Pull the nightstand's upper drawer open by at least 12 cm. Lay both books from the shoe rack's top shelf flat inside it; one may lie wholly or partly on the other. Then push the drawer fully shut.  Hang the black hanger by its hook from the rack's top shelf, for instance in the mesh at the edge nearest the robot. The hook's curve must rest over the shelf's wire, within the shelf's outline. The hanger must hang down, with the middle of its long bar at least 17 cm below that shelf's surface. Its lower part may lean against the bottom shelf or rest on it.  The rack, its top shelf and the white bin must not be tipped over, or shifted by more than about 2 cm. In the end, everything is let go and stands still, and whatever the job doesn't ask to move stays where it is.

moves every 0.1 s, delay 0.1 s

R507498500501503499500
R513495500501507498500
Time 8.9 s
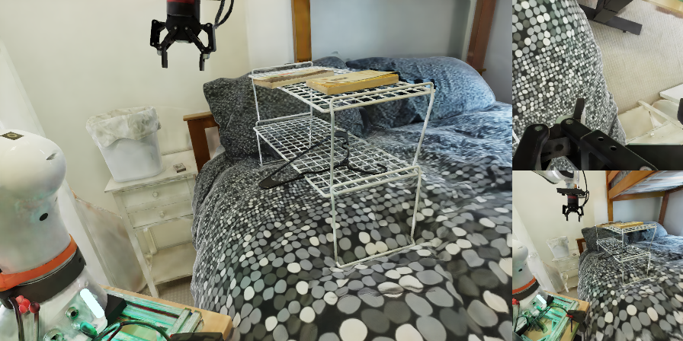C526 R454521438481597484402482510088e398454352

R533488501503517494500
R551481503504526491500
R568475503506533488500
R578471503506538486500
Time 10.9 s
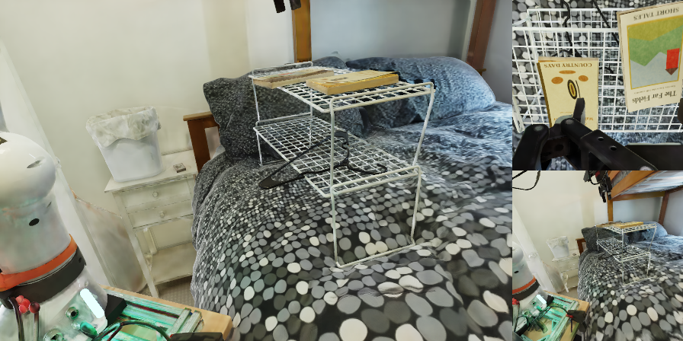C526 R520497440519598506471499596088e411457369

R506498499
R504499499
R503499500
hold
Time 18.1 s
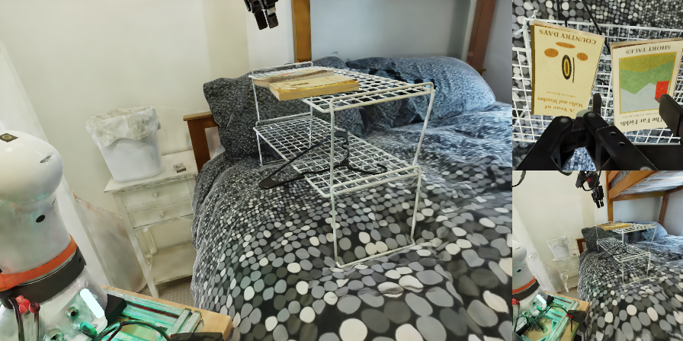C526 R505504442523597507462502592060e402454355

R410550530503479482500
R409551529503478481500
R410551527504478481500
R412550527504479481500
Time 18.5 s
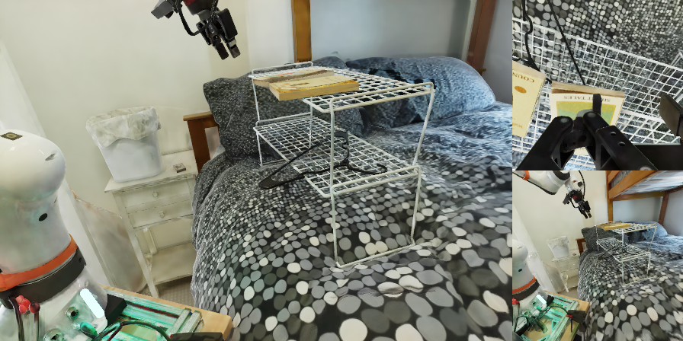C526 R479518453535593514443509581060e394454342

R415550528504479481500
R417549530504479482500
R420549532503479482500
R423550533503479483500
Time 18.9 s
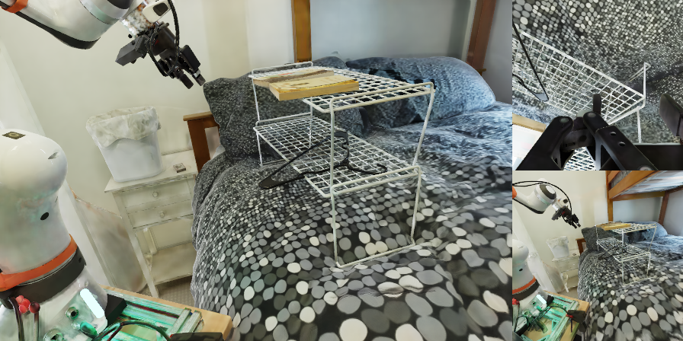C526 R453534463546585525428519567060e388456336

R426551535503479484500
R428554538503479484500
R432557541503480485500
R434561544502480486500
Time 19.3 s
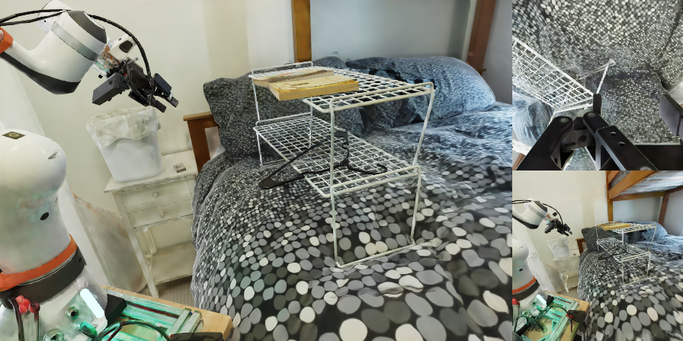C526 R429548472553576538419532550060e384455340

R436565546501480488500
R436567549501480489500
R437568554501480491494
R438570557501481491494
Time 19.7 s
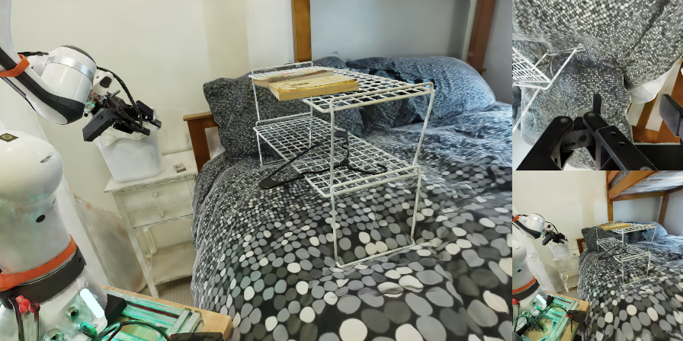C526 R410566481556566550417546532059e384454357

R438573559501481491494
R437576559501481492500
R435580558501481492500
R434582557501482493500
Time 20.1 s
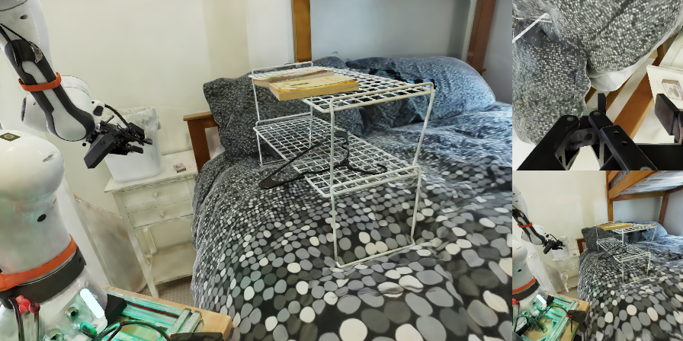C526 R395583493554558561420558515052e391459382

R434583556501482492500
R434583555501482492500
R438585554501483492493
R442586553500483492493
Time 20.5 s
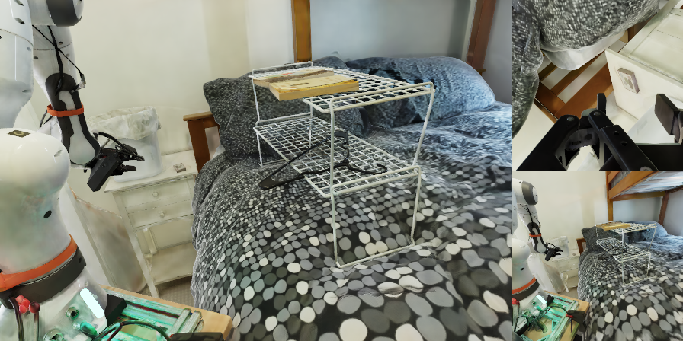C526 R377603506547551572426567501051e394474408

R453588551500485492500
R463590549499487492500
R475584543500490494500
R483577538500492495500
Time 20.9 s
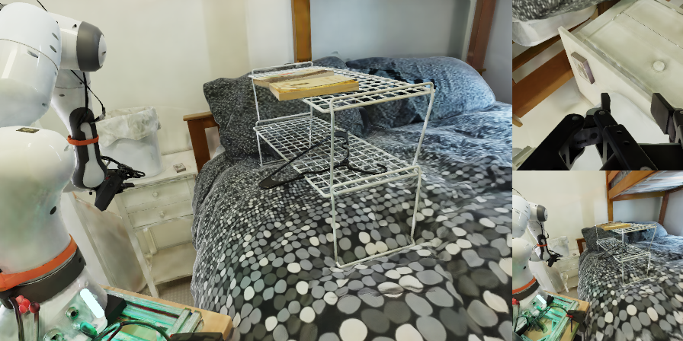C526 R364625518540547578433574490045e389495426

R488563532500494497500
R490550527500496498500
R491535521500497499500
R491525516500497499500
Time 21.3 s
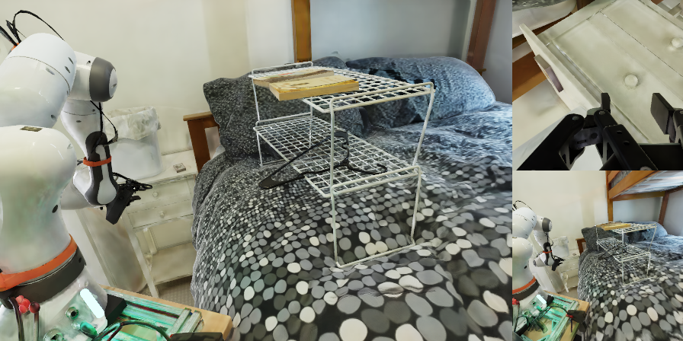C526 R362642525539546580437577487045e387511433

R492517511
R493513508
R494510506
R495509505
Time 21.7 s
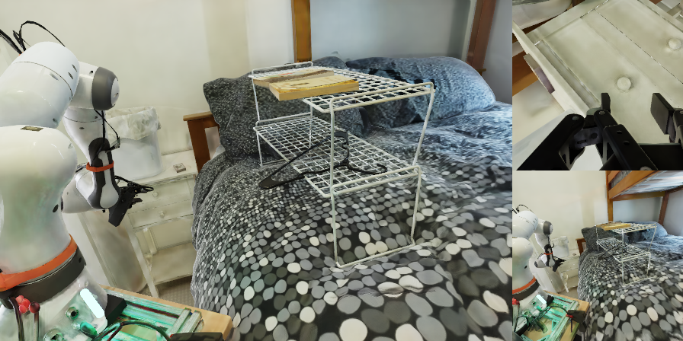C526 R361646528539545580438577486045e386516434

R495508504
R495508503
R495508502
R496507501
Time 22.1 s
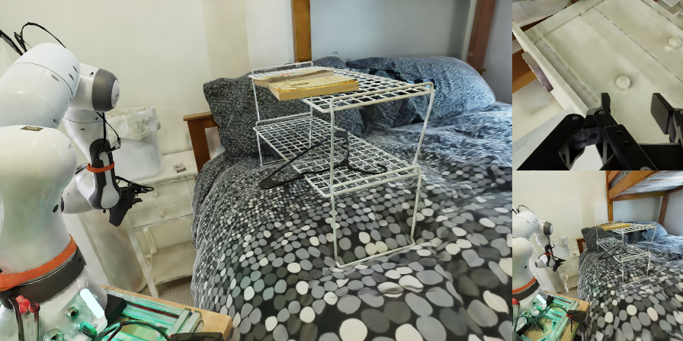C526 R361646528538545581439578486045e385517434

R497504501
R499502501
hold
hold
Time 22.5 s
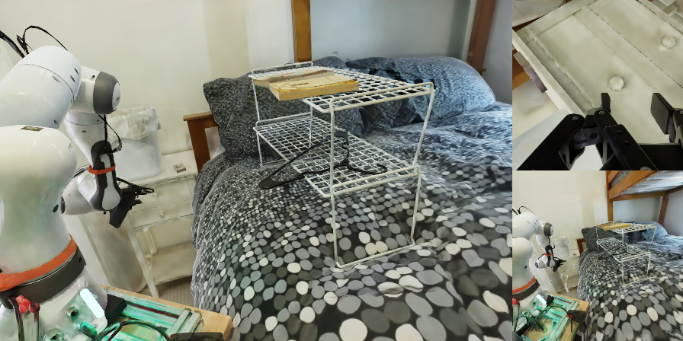C526 R360648529537546581438577485045e385518435

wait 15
R502500502
R503502504
R508506513
R511510521500499501500
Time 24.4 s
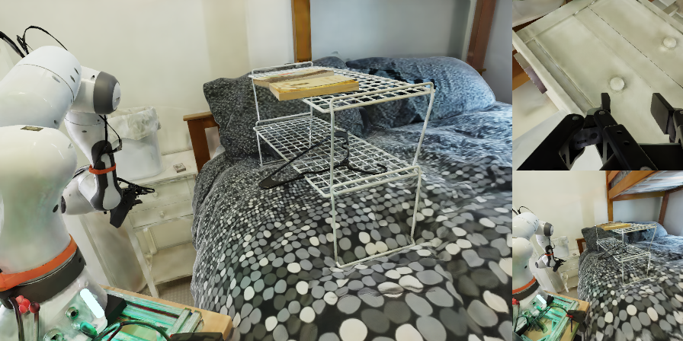C526 R360648529537546581438577485045e386519435

R514514529500498501494
R514519533500499501494
R513522532500500501492
R510523529
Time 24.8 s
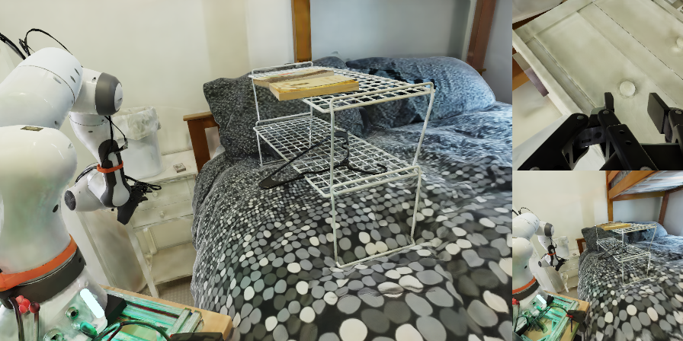C526 R364649535535545582438577484038e386521435

R507522525
R505520523
R504517520
R504515517
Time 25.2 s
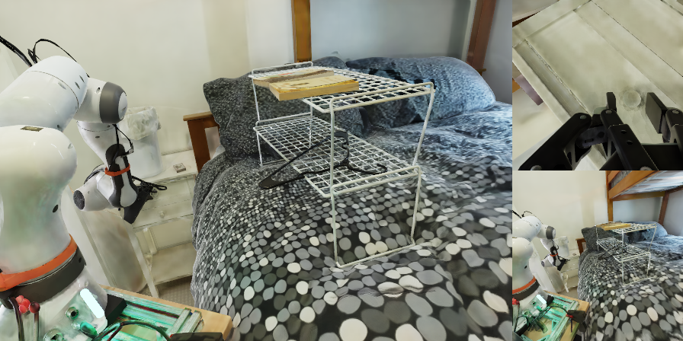C526 R366653541535545582437576485035e387526436

R504513513
R504512510
R503511507
R503510506
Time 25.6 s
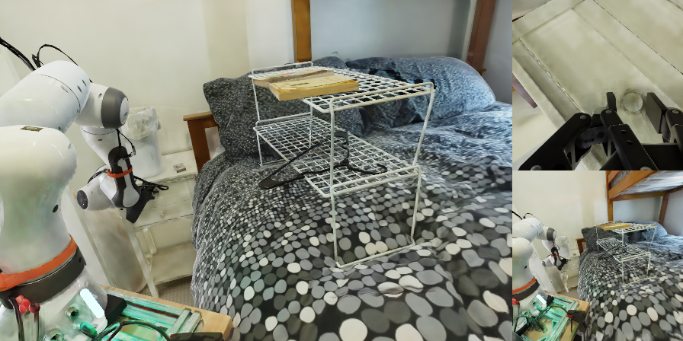C526 R367654544535545582437576485035e387529436

R502509505499500499465
R502508504499500499465
R502507503499500499469
R503505503500501499479
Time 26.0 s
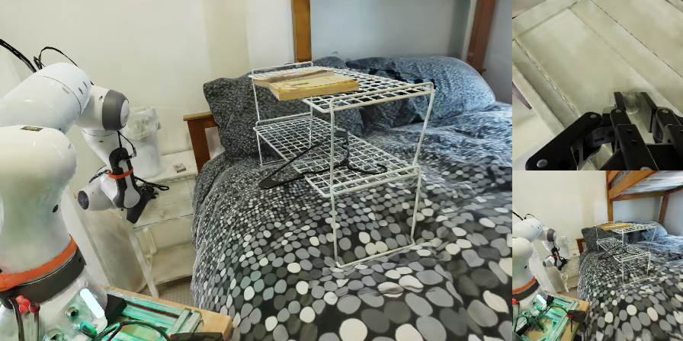C526 R366655544534546582438576484020e387530436

R504504503500501499481
R504504503500501499481
R504504503500501499481
R504504503
R504504503
R504504503
R504504503
R505504499
R506504495
R509504482
R512504470
R515504455
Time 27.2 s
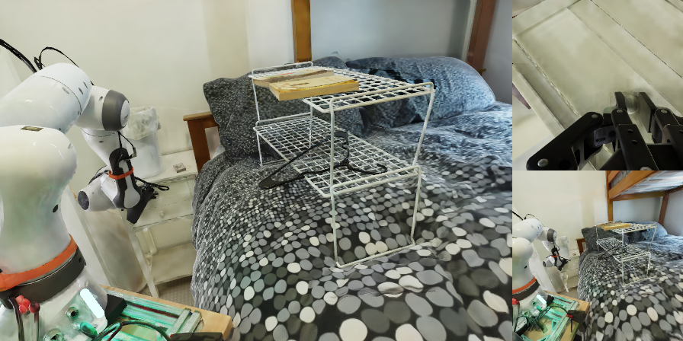C526 R366655544534545582438577484019e387530436

R518504442
R518504445
R519504440498502501490
R520504436498502502490
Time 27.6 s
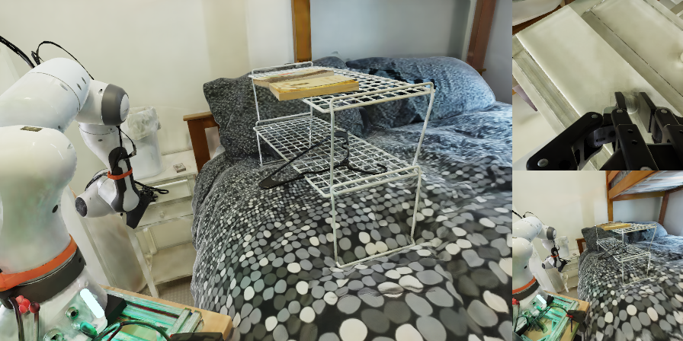C526 R368655537534543583439578485019e388526436

R518504444498502502490
R519504440498502502490
R519504437498502502490
R517504444498502502490
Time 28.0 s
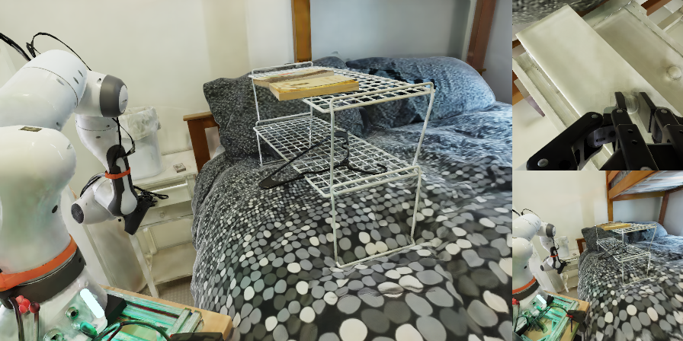C526 R371655526534543583439578485019e389521435

R518504440498502502490
R519504437498502502490
R517504444498502502490
R517503444497502502490
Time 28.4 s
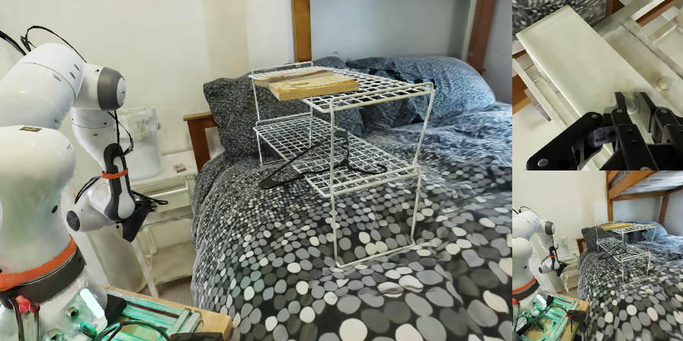C526 R374655515534543583439578485019e389517435

R516503447497502502490
R516503449497502502490
R515503452498502502490
R514503456498502502490
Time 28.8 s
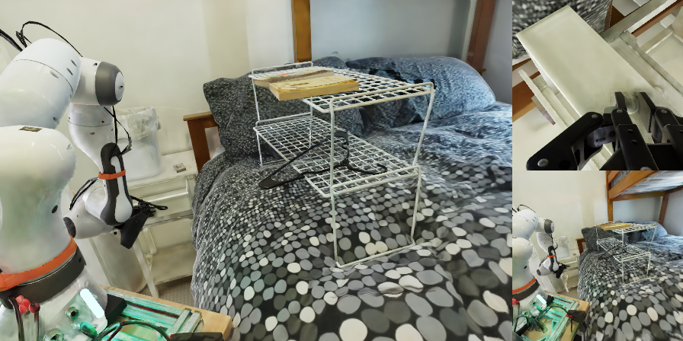C526 R376655506535543583439578485019e389514434

R513503460498502502490
R512503464498502502490
R511503467498502502490e495491497
R511503469498502502490e494491497
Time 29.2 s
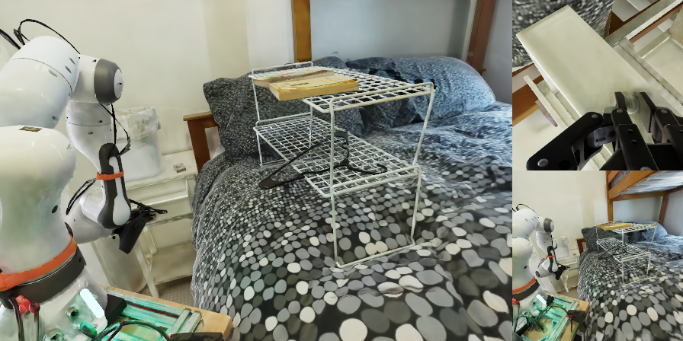C526 R377655501535543583439578485019e389513434

R510503470498502502490
R510503471498502502490
R510503472498502502490
R509503474498502502490
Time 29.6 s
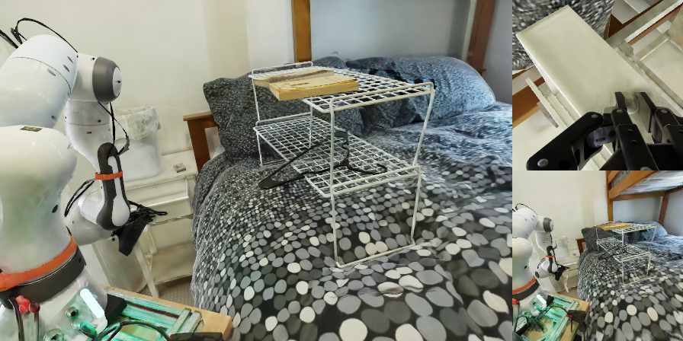C526 R378655498534544583439578484019e389512433

R509503476498502501490
R508503478498502501490
R508503479498502501490
R508503480498502501490
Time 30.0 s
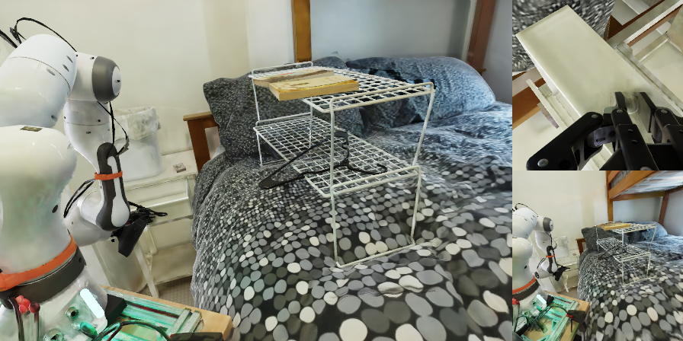C526 R378655497534544583439578484019e389512433

R508503480498502501490
R508503480498502501490
R508503480498502501490
R508503480498502501490
R508503480498502501490
R508503480498502501525
R508503480498502501525
R508503480498502501525
R506500485499502502515
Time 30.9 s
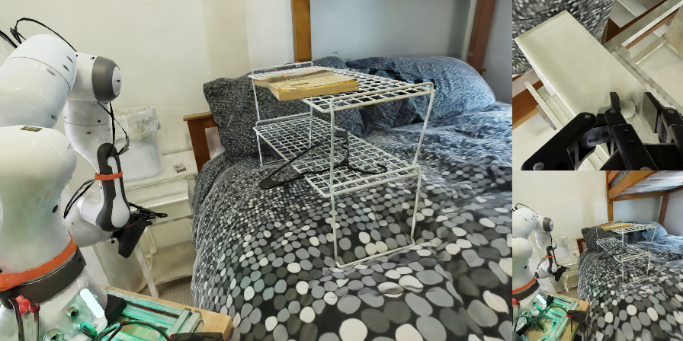C526 R379657495534545582439577483034e389512433

R504496492501502501506
R501494498
R500492502
R499492503
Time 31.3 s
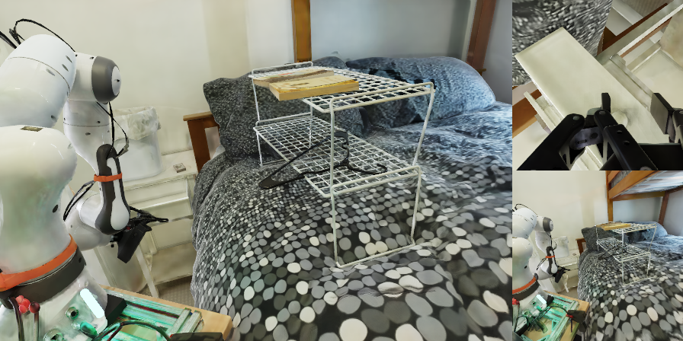C526 R380658491535547581438576483044e388512433

R500492503
R501494502
R502497500
R502500499
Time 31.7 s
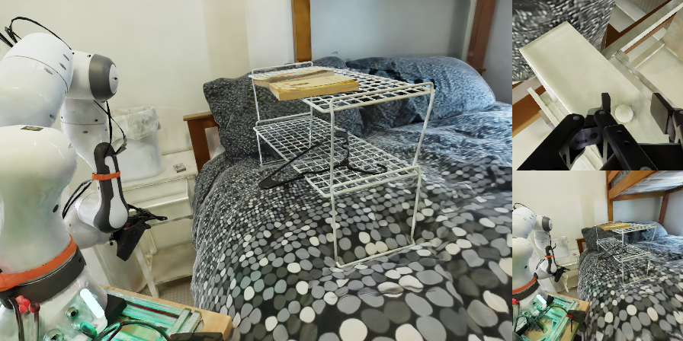C526 R380656492535545582438577484044e387511433

R501497495
R501494492
R501476487499501500500
R500459484498502499500
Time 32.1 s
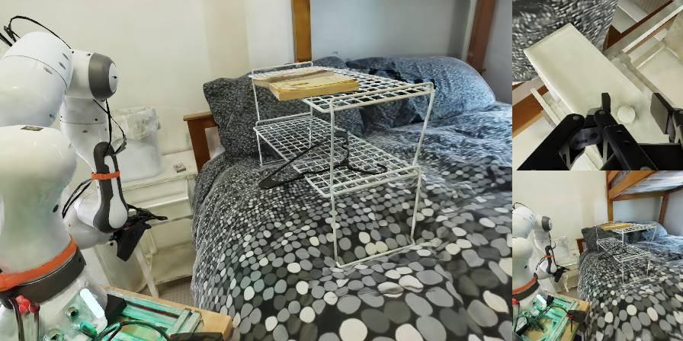C526 R381655491536545582438577485044e387509432

R499430488498504497509
R497408494497506494509
R503395497495506492513
R509391498493506492507
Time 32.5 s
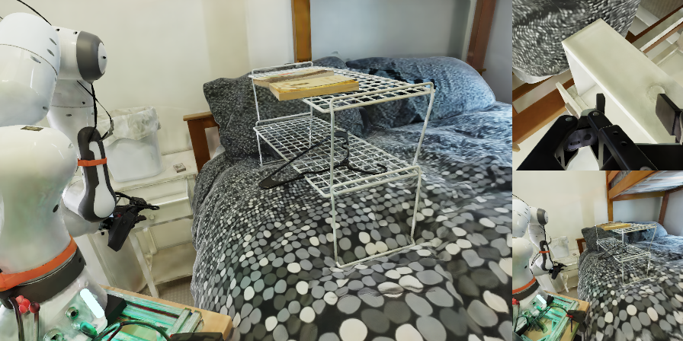C526 R381639488543544579440579489055e387495425

R525394494493506492500
R538399491492507492500
R550405487492507491500
R557409485492507491500
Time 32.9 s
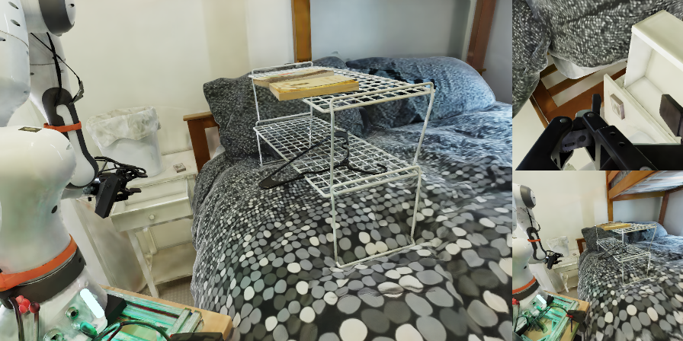C526 R388609487554543573445583491061e388472406

R559411484493507491500
R560411484493507491500
R560411485493506491500
R560410486493506491500
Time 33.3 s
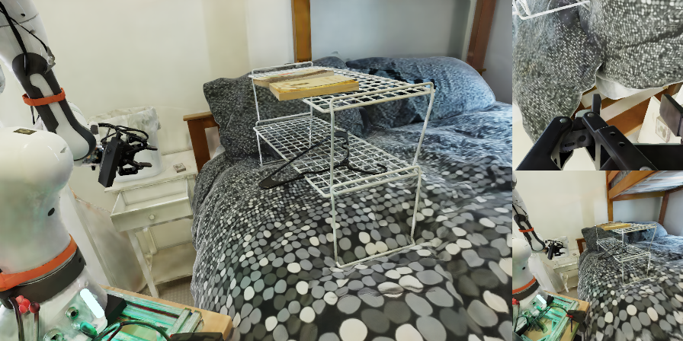C526 R406584483565542564451587493061e389458381

R562412484493506491500
R562415482493506491500
R564423479493505491500
R566429476493505491500
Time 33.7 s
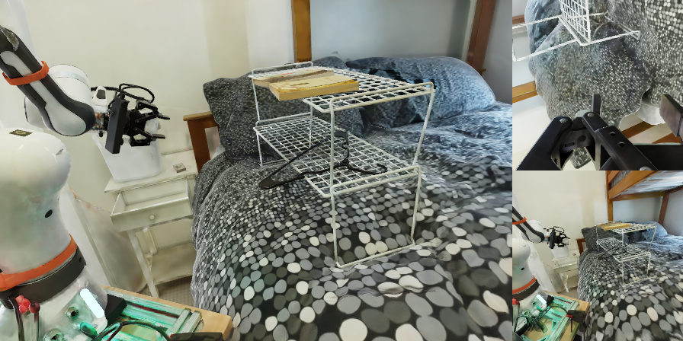C526 R425559478574539555458590494061e387454358

R569437472493504492500
R571443470493504492500
R574450466493504493500
R576455464493504492500
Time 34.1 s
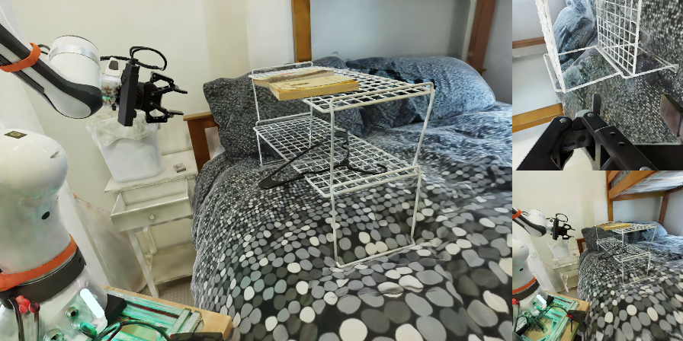C526 R446541470581536547463593494061e385455341

R577460463493503492500
R577463463493502492500
R568468468493501492500
R560471472493500493500
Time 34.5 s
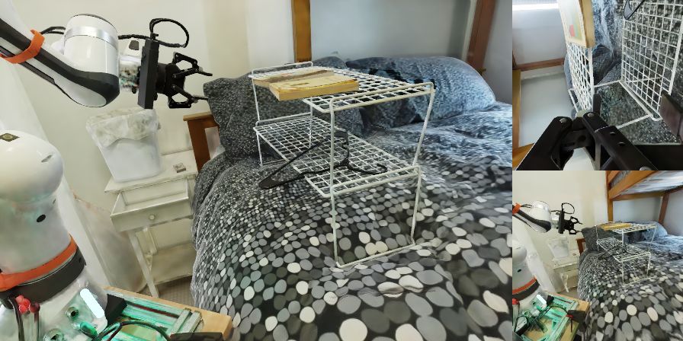C526 R468531457586533540466594494061e383457332

R546476481494499493500
R538478488494499494500
R528482495494498495500
R522484499494498495500
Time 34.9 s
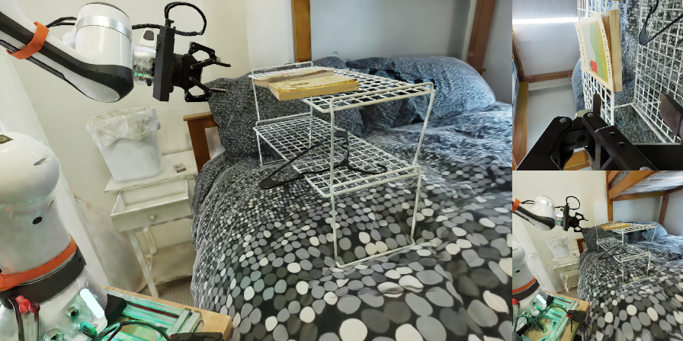C526 R481527449588531536469595494061e382458329

R517486502495497496500
R514488504495497496500
R512489505495497496500
R512490505495497496500
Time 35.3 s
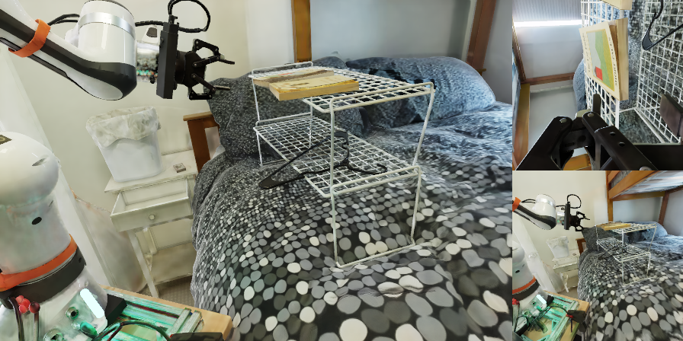C526 R483525448588531536470595493061e381458329

R511490505495497496500
R511490505495497496500
R510492505496497497500
R507496505497498498500
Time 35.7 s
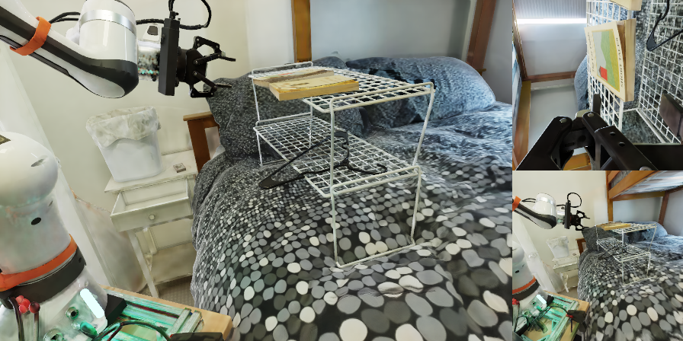C526 R484523448588529537472596491061e381458330

R504500504
R502503504
R500503503
R499502502
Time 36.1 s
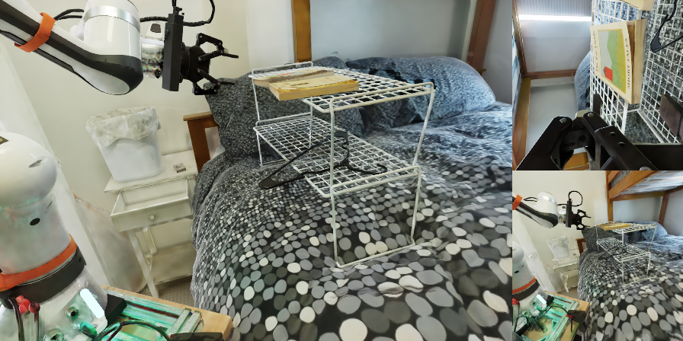C526 R486523449588529537473596488061e381458331

hold
R498499500
R498498500
R498498500
R499498499
R499499499
R499499499
R499499498
R499499498
R499499498
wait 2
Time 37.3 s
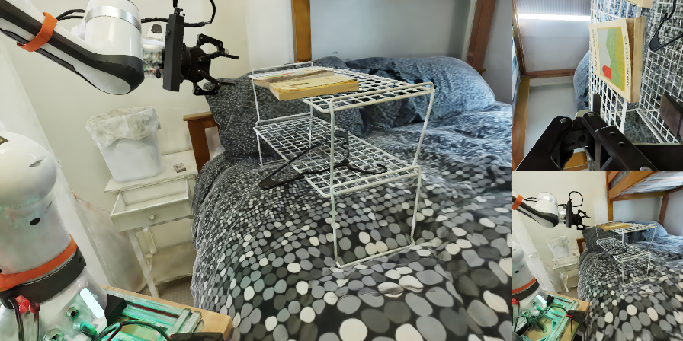C526 R486523450588529537473596488061e382458332

hold
hold
R499502499
R499502499
R499502499
